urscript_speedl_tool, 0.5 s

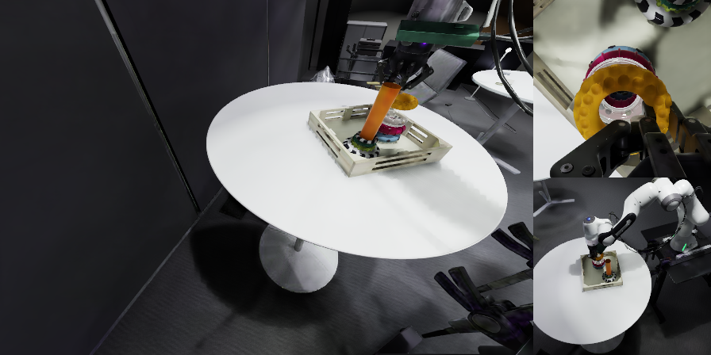R 360 221 544, -1 100 1, -91 -1 41, 18. Camera 350, 1 72 69, 100 -1 0

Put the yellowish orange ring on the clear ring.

speedl(in_tool([0.004, -0.004, 0.027, 0.00, 0.00, 0.01]), a=5)
rq_move(255)
